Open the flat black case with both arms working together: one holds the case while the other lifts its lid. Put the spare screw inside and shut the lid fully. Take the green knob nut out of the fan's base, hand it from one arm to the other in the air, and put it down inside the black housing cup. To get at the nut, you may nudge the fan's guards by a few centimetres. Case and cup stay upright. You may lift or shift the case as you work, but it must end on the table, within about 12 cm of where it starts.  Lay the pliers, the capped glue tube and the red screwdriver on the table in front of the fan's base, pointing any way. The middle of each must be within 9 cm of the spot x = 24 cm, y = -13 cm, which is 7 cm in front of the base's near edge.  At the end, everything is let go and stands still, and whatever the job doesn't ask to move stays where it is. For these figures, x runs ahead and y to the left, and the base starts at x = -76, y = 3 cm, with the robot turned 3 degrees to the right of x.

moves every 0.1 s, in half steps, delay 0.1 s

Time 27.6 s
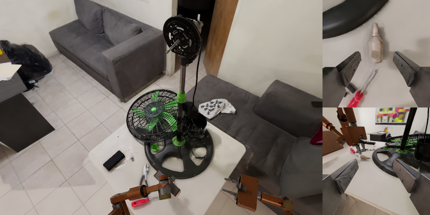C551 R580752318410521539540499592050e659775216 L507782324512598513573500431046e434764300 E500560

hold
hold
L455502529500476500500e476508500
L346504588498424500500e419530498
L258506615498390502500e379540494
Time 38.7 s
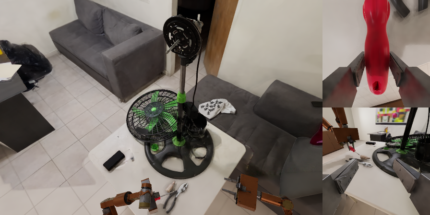C551 R580752319410521539539499592050e659775217 L486784304502600498536498407029e424767298 E500560

L632500491498468500500e577436547
L626500492500466502500e579432543
L614500497502466504500e574428539
L596502499502466504500e565432530
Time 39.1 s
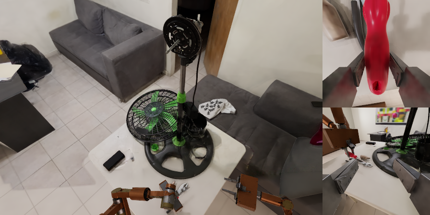C551 R580752319410521539539499592050e659775217 L513785302501600498559498419029e439755307 E500560

L579500502504470502500e552442523
L557500505504476502500e540456514
L533498505502486500500e523472508
L512500503e506490503
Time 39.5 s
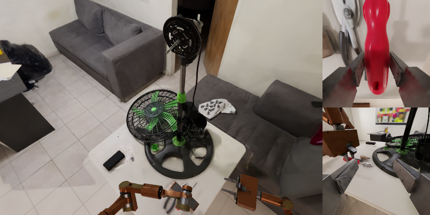C551 R580752319410521539539499592050e659775217 L526785303500600500573500431029e448745310 E500560

hold
hold
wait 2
L500520500e496508496
L500558500e487524487
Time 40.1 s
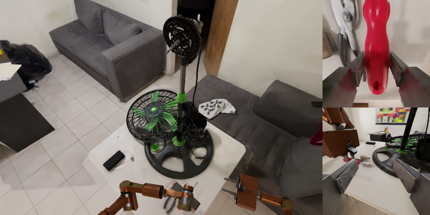C551 R580752319410521539539499592050e659775217 L526786303501600500573500432029e448745310 E500560

L498566500e485526485
L498534498e493514493
L500506498
hold
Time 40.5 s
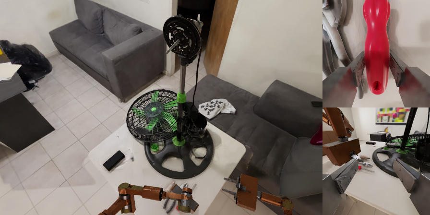C551 R580752319410521539539499592050e659775217 L526795303500600500573500432029e446748309 E500560

hold
hold
L500502500500500500514
L500500500500500500509
hold
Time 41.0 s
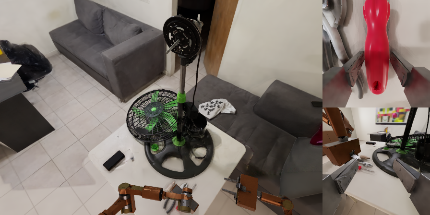C551 R580752319410521539539499592050e659775217 L526795303500600500573500432039e447748309 E500560

hold
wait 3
L498452500
L500402500
L502436502
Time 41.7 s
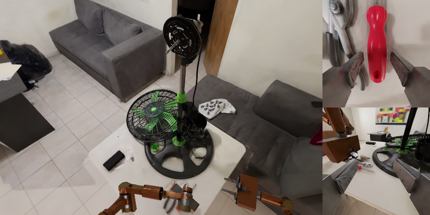C551 R580752319410521539539499592050e659775217 L525785303500600500573500432038e448746310 E500560

L502484502e503484512
Le499490508
hold
hold
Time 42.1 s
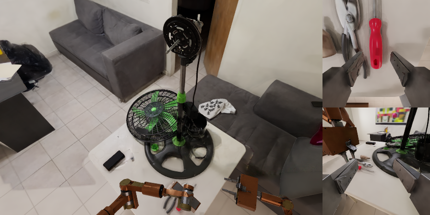C551 R580752319410521539539499592050e659775217 L526782303500600500573500431038e448743313 E500560

hold
L466472517489500489540
L431442535478500476540
L420434542477498470527
